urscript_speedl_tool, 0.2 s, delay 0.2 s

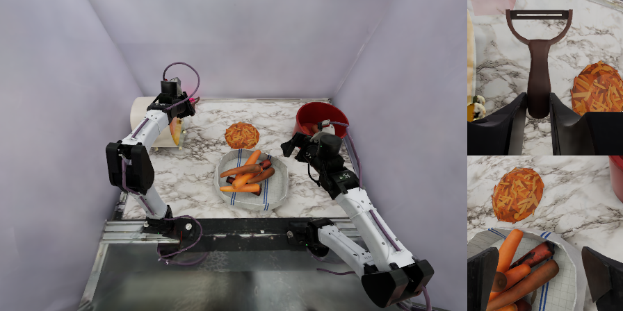R 242 623 394, -20 41 89, 93 36 4, 90. L -200 664 620, 17 61 77, 93 -37 8, 24. Camera 853, 0 87 49, 100 0 0

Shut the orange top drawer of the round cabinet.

speedl(in_tool([0.000, 0.000, 0.000, 0.00, 0.00, 0.00]), a=5) # right
rq_move(0) # right
speedl(in_tool([-0.003, 0.006, 0.001, -0.01, -0.02, 0.00]), a=5) # left
rq_move(255) # left
